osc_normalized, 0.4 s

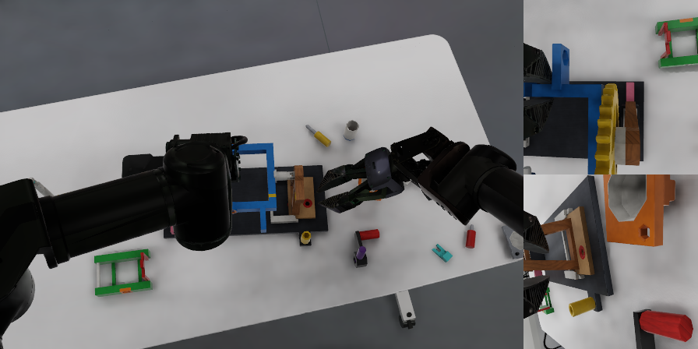R 476 -210 79, 2 79 -61, -97 15 17, 26. L 467 -1 153, 0 0 -100, 99 -14 0, 14. Camera 149 -28 1099, 36 -7 -93, -18 -98 0

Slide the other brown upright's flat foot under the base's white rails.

[-0.010, 0.003, 0.063, -0.011, 0.001, 0.001, -0.18, 0.000, 0.000, 0.000, 0.000, 0.000, 0.000, 1.00]
